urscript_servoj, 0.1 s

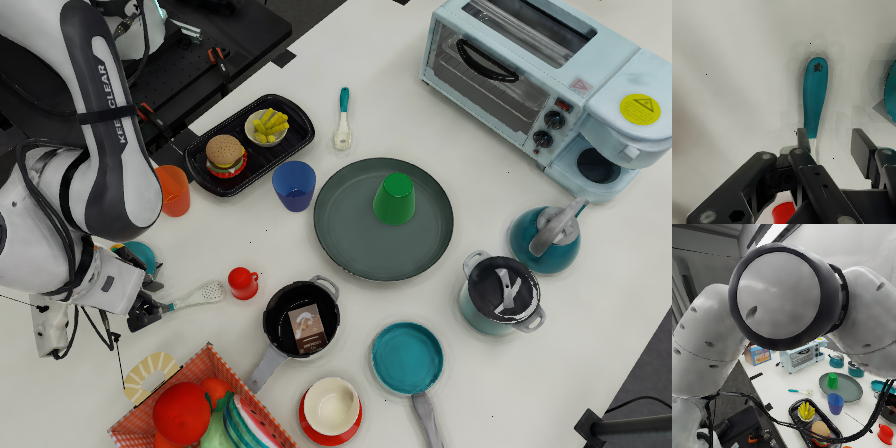R joints -24 38 -17 -104 36 131 -128, 504 -353 32, 9 25 -96, -90 43 3, 38. Camera 910 -370 857, -30 34 -89, 75 66 0
servoj([-0.4126, 0.6704, -0.2965, -1.8222, 0.6215, 2.2868, -2.2309])
rq_move(146)

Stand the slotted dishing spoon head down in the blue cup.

servoj([-0.4206, 0.7142, -0.2823, -1.7946, 0.6411, 2.3292, -2.2474])
rq_move(145)
